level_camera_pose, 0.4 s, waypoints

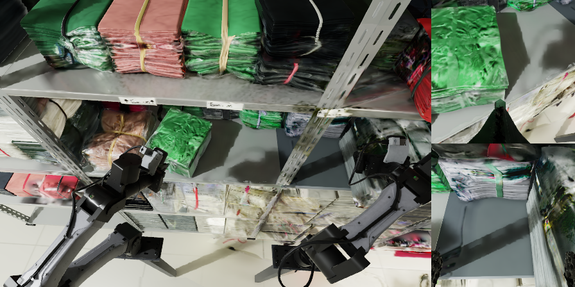R 501 647 384, 6 56 82, 100 1 -8, 94. L -167 699 372, 45 57 69, 84 0 -55, 2. Camera 954, 0 83 56, 100 -1 0
R625662346506556582600501492094 L458675343545557569584500445002

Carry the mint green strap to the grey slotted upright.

L466665342548546575584502446000
